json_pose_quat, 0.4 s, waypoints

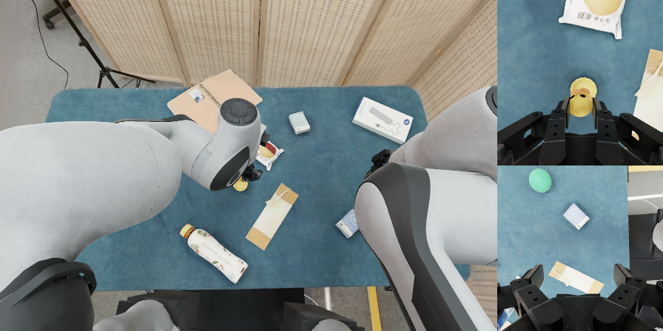R 329 -244 308, 1 -1 -100, -100 0 -1, 85. L 431 44 98, -1 1 -100, -38 -92 -1, 26. Camera 160 3 840, 38 2 -93, 10 -100 2
{"right": {"position": [0.329, -0.244, 0.308], "rotation": [0.000, -0.707, 0.707, -0.004], "gripper": 0.085}, "left": {"position": [0.431, 0.044, 0.098], "rotation": [0.005, -0.981, 0.194, 0.006], "gripper": 0.026}}

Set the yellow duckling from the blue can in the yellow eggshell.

{"left": {"position": [0.427, 0.042, 0.090], "rotation": [0.001, -0.981, 0.192, 0.001], "gripper": 0.000}}
